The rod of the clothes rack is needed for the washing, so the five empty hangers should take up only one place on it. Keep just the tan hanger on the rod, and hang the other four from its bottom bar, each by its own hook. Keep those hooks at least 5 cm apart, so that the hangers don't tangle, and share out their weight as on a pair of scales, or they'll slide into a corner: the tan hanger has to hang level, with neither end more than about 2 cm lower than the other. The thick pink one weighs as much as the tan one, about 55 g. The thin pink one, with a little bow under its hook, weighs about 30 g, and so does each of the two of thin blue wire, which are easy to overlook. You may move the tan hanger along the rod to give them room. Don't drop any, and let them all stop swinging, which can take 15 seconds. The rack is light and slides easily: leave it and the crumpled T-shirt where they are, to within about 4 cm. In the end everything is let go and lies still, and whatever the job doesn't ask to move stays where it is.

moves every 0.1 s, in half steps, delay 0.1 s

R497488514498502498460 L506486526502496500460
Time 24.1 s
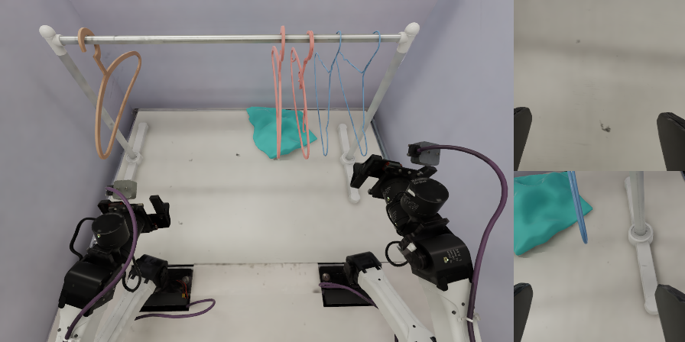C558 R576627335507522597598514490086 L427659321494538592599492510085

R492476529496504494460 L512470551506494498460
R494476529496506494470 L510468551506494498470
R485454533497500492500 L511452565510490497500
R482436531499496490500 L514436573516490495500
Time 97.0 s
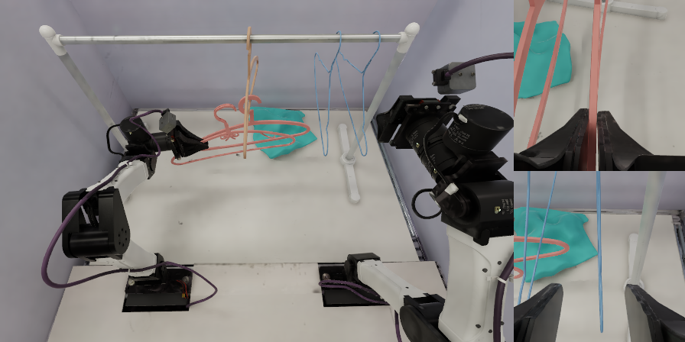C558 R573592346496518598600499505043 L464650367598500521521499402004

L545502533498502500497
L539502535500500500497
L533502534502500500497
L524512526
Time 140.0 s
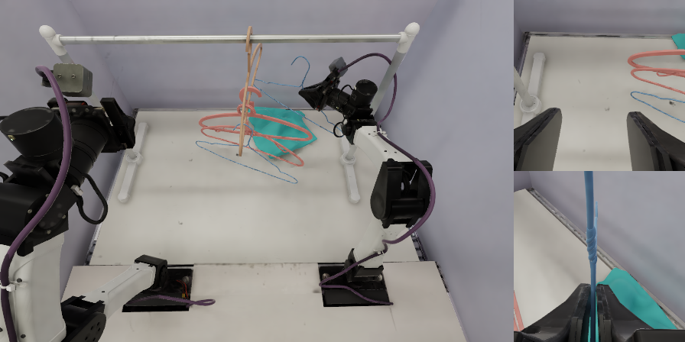C558 R537634412419494558559496581003 L429593341495519598600500505044

R440490509504464504497
R440500505500462504497
R444508498498462504497
R450498502500466504497
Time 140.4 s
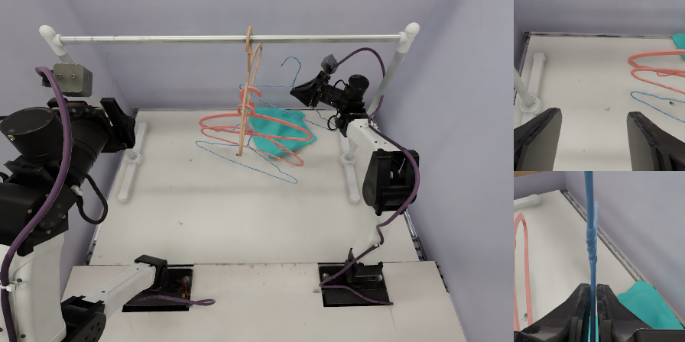C558 R530636415410493543544498590003 L429593341495519598600500505044

R452502500498468504497
R456504497496472504497
R458498497498474504497
R462500499498478504497
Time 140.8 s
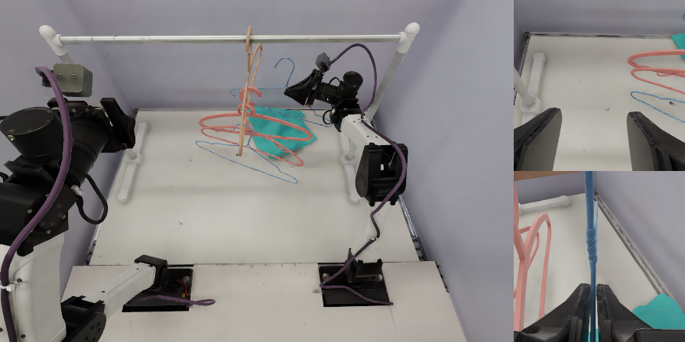C558 R525638416405491530530500595003 L429593341495519598600500505044

R464502499500480502497
R466502501500482502497
R466500503500484502497
R468502504500486502497
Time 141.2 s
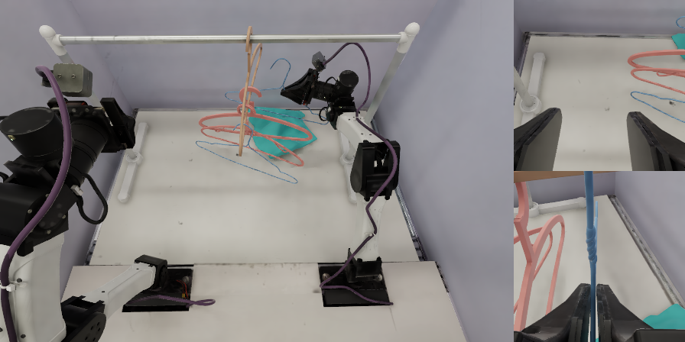C558 R522639417403490522522501598003 L429593341495519598600500505044

R474502502500490502497
R478500500
R482496499
R484494499
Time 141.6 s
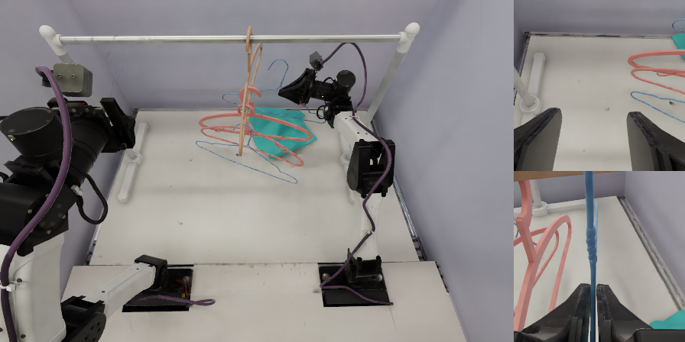C558 R521639417402490517517502598003 L429593341495519598600500505044

R484496501
R484496501
R484498503
R490500503
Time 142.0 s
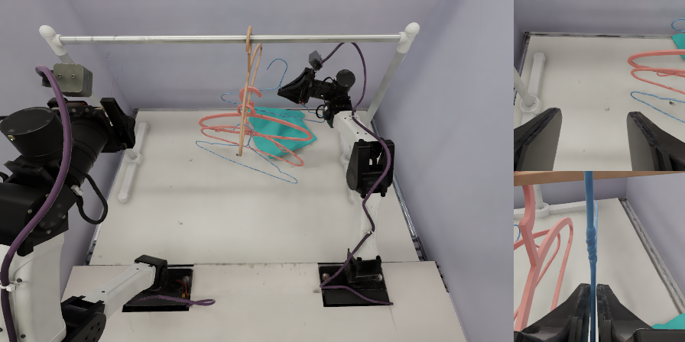C558 R520639417402490516516501599003 L429593341495519598600500505044

R496502504
R502502504
R502500504
R502500504
R502500504
R502500504
R502500504
R502500504
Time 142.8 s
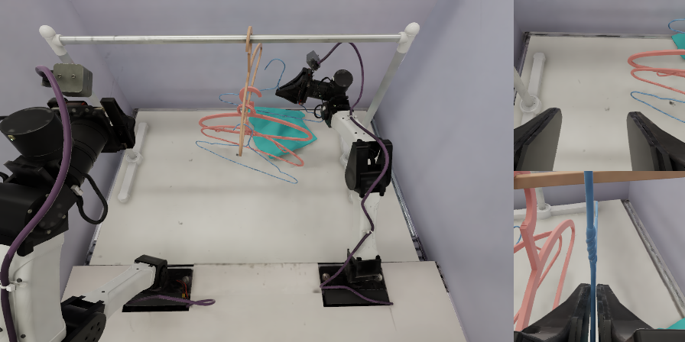C558 R518639417402489515515501599003 L429593341495519598600500505044

R502500504
hold
hold
hold
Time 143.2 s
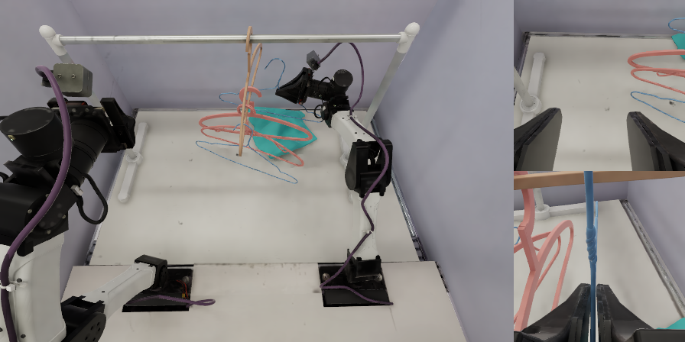C558 R519639417402489516516501599003 L429593341495519598600500505044

hold
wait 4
R490502505498502498497
R479502510
R469502512
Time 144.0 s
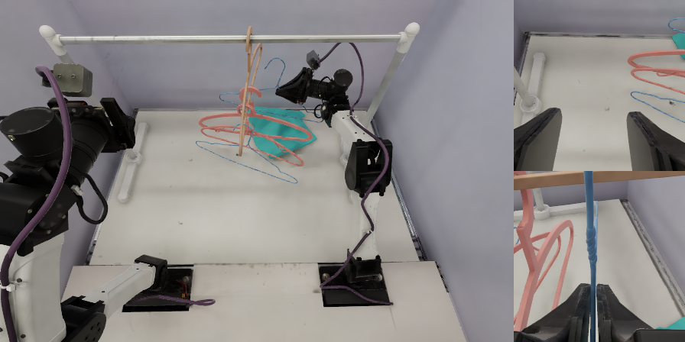C558 R518639418402490517517502599003 L429593341495519598600500505044

R459502511
R454508508
R456508505
R458506505
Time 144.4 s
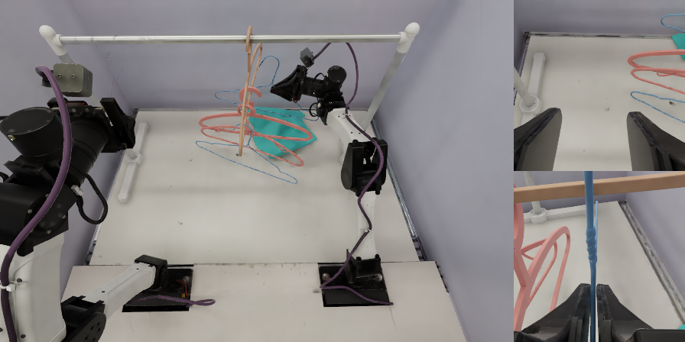C558 R513638419402490517517503598003 L429593341495519598600500505044

R460502505504500500497
R464506503
R468512502
R474516502
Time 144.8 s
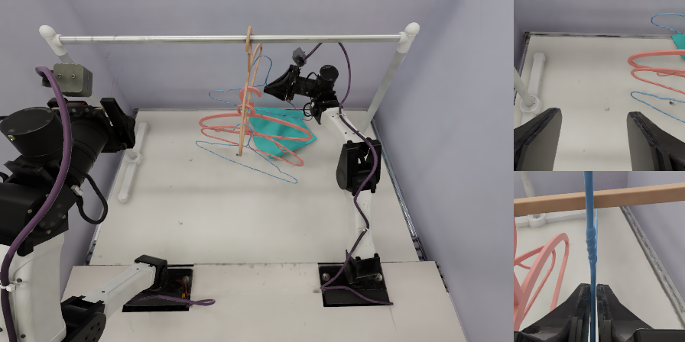C558 R508639420402490517517503598003 L429593341495519598600500505044

R480514502
R482512499
R482510497
R480510496
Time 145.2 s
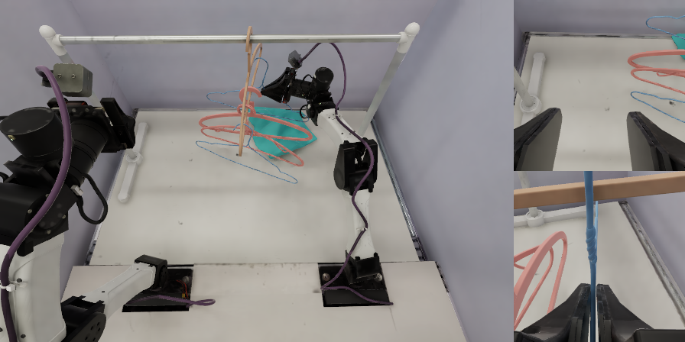C558 R506642421402490518518504598003 L429593341495519598600500505044

R482510495
R486508495
R490506497
R494504496
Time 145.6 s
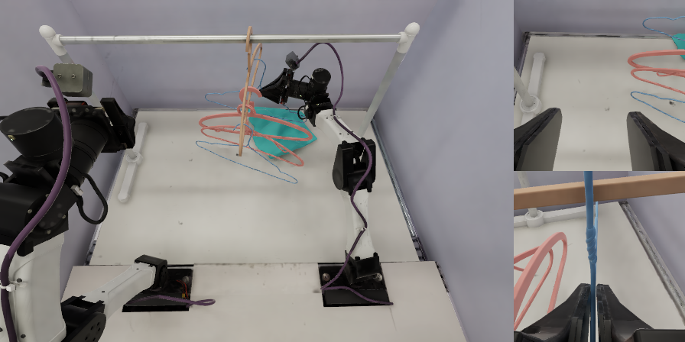C558 R504643421402490518518504598003 L429593341495519598600500505044

R494504496
R494502494
R494502496
R494502496
R498502496
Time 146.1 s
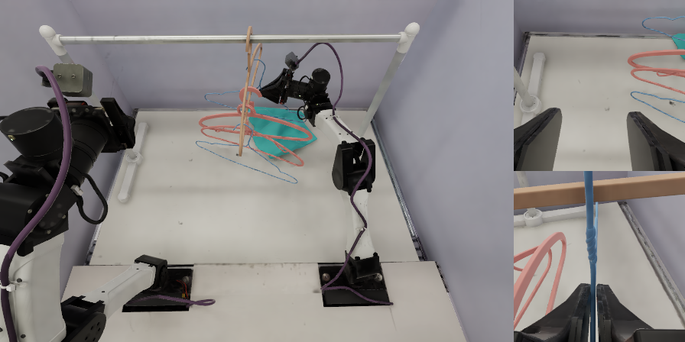C558 R503643421402490518518503598003 L429593341495519598600500505044

hold
R502504498
R502504500
hold
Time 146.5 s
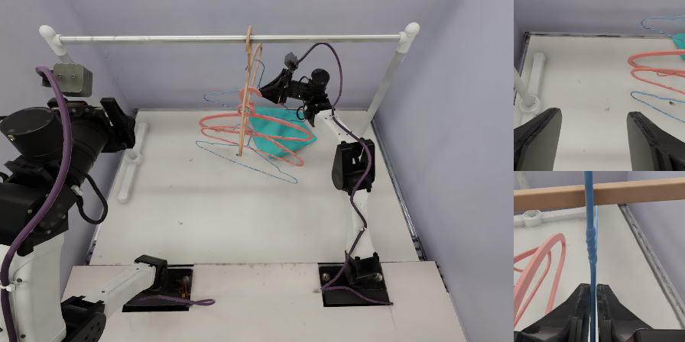C558 R503643421402490517517501598003 L429593341495519598600500505044

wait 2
R498508498
R496516496502498500497
R492526495
R490532495
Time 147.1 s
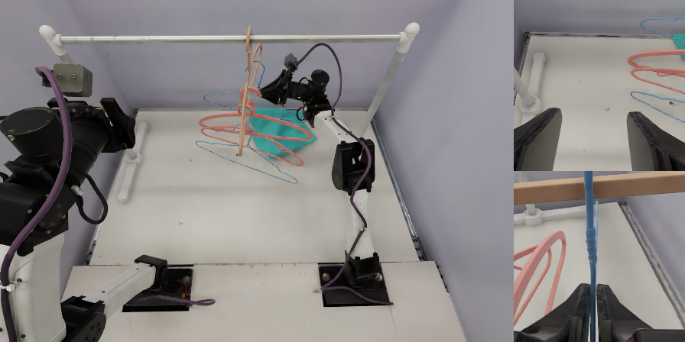C558 R503644421402490517517501598003 L429593341495519598600500505044

R488534495
R488536495
R490534497
R494528498500500500497
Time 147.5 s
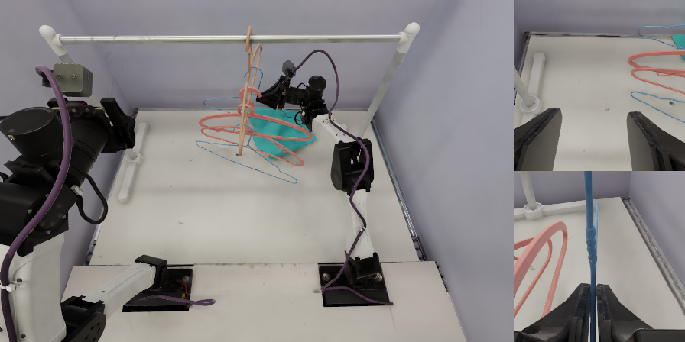C558 R502650420402490516516501599003 L429593341495519598600500505044

R496520500
R496516500
R496514500
R496516500
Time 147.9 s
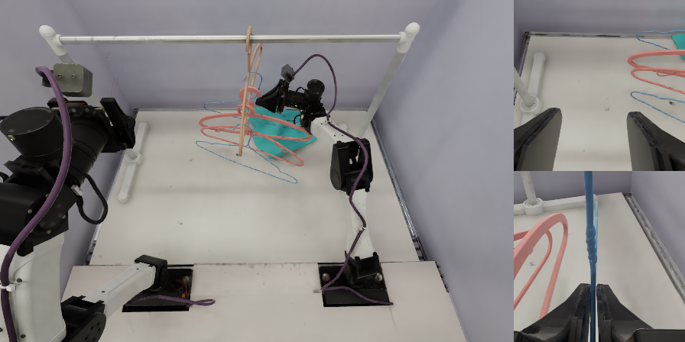C558 R501653419402490516516502599003 L429593341495519598600500505044

R496518500
R496516498
R496512494
R495510490
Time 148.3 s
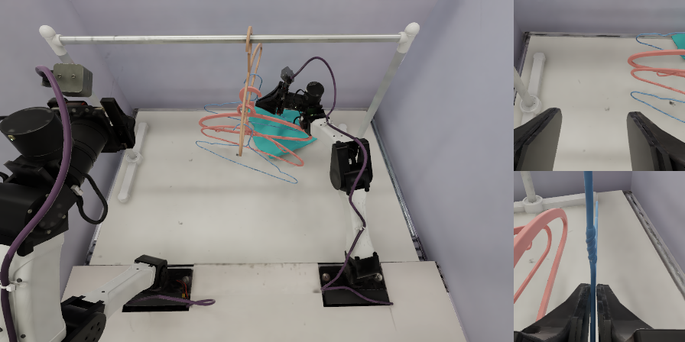C558 R502655419402490516516502599003 L429593341495519598600500505044

R495506488
R495500488
R497494488
R497490486
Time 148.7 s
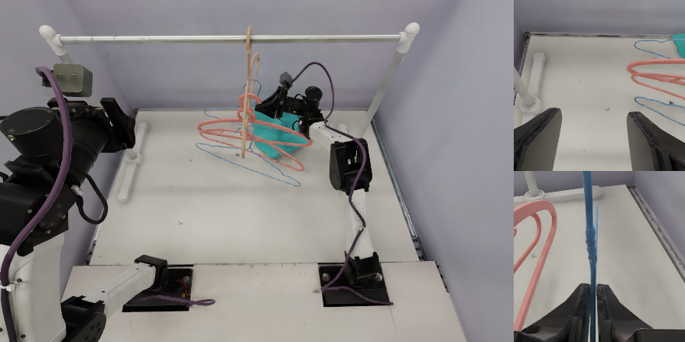C558 R501659418402491516516503599003 L429593341495519598600500505044

R497482488
R497472492
R498462494506502504497
R500458496506502504497
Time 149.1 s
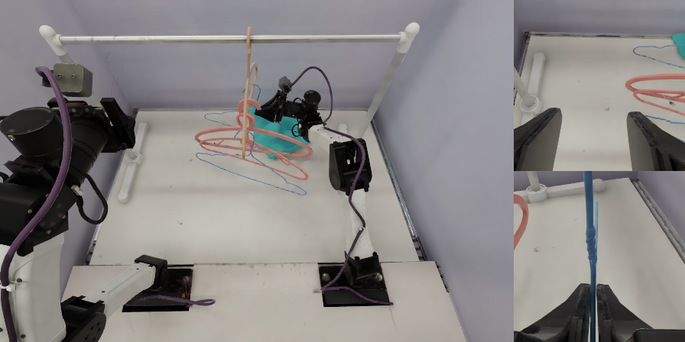C558 R501663417402492516516504599003 L429593341495519598600500505044

R500460494506502504497
R500460494
R500462494
R500464494
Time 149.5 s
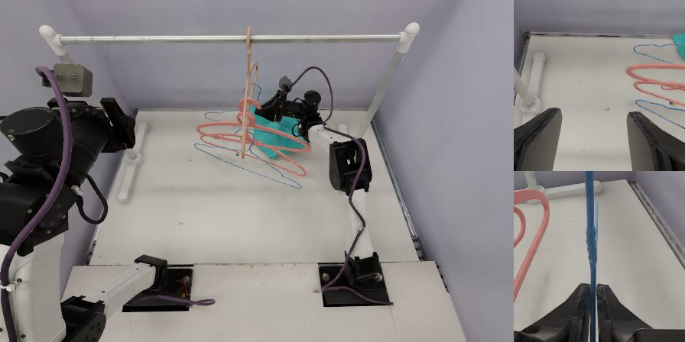C558 R501662417402491517517503599003 L429593341495519598600500505044

R500474494
R498488496
hold
R500508502
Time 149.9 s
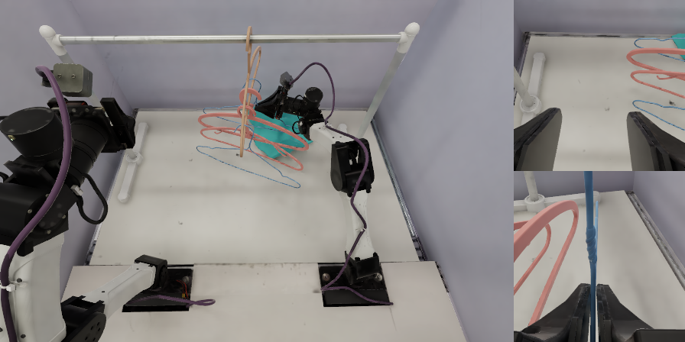C558 R501656416402489516516500599003 L429593341495519598600500505044

R500510502
R500510502
R500510502
R500508502
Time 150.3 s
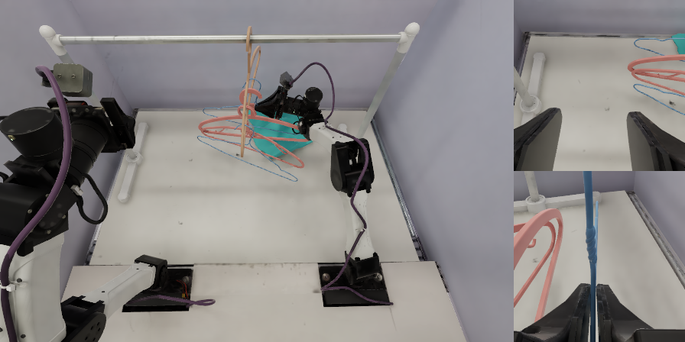C558 R500656416402489516516501599003 L429593341495519598600500505044

R500508502
R500506502
R500506502
R500506502
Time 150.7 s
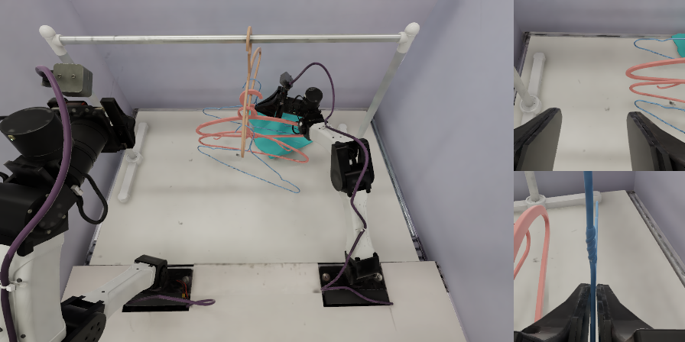C558 R500657416402489516516501599003 L429593341495519598600500505044

R500506502
R500506502
R500506502
R500506502
